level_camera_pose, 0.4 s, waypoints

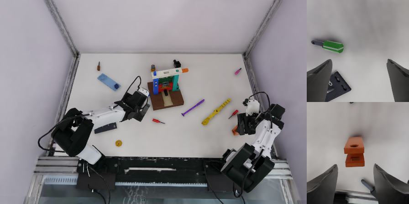R 437 896 353, -7 87 50, 99 -1 15, 55. L -127 927 473, -1 78 62, 87 32 -38, 86. Camera 990, -1 87 49, 100 1 0
R609724338493587550599499515055 L468732368499578562587532462086

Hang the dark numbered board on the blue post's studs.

L456735361493592539565534432086
